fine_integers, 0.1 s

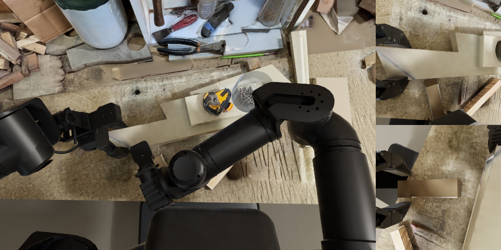R 144 82 28, -9 -5 -99, 47 -88 0, 65. L 304 228 72, 8 -33 -94, -97 -25 1, 62. Camera 152 7 854, 25 4 -97, 2 -100 -4
14358,8197,2781,30198,7490,-1604,6487,30400,22801,7196,22888,-17762,3954,6165

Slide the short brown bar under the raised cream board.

14345,8222,2462,30296,7532,-1559,6570,30396,22803,7193,22888,-17764,3953,2092
